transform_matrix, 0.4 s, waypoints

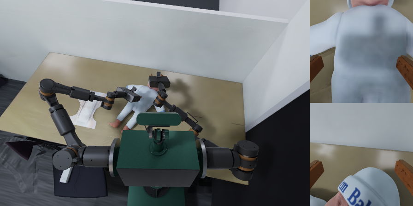R 648 9 169, 90 17 -41, 12 -98 -16, 72. L 483 156 149, 50 -39 -77, -57 -82 5, 72. Camera -148 8 1141, 49 1 -87, 1 -100 0
right matrix: 0.430 0.118 0.895 0.648 -0.092 -0.980 0.174 0.009 0.898 -0.157 -0.410 0.169; gripper: 0.072
left matrix: 0.651 -0.571 0.500 0.483 -0.417 -0.820 -0.392 0.156 0.634 0.047 -0.772 0.149; gripper: 0.072

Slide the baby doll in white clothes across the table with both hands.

right matrix: 0.430 0.118 0.895 0.648 -0.092 -0.981 0.173 0.009 0.898 -0.157 -0.410 0.169
left matrix: 0.645 -0.582 0.495 0.475 -0.425 -0.812 -0.400 0.135 0.635 0.048 -0.771 0.148
